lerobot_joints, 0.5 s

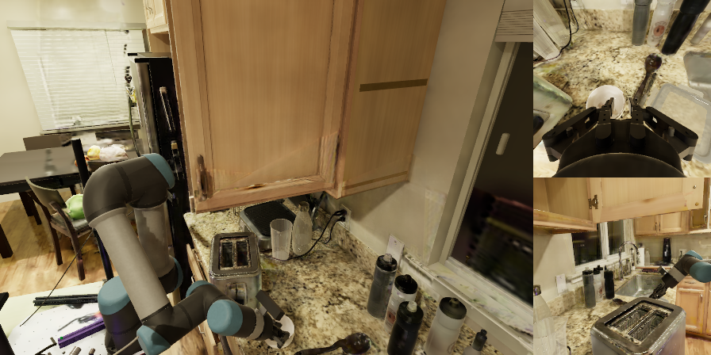R joints -249 -84 130 -142 -47 -77, 437 -296 111, 66 17 -73, 20 -98 -5, 30. Camera 127 -846 919, 39 82 -42, 90 -43 0
{"j1.pos": -249.0, "j2.pos": -84.2, "j3.pos": 130.1, "j4.pos": -141.8, "j5.pos": -47.2, "j6.pos": -77.1, "grip.pos": 35}

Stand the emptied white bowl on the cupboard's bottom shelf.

{"j1.pos": -248.4, "j2.pos": -80.8, "j3.pos": 132.7, "j4.pos": -153.2, "j5.pos": -46.0, "j6.pos": -74.0, "grip.pos": 36}
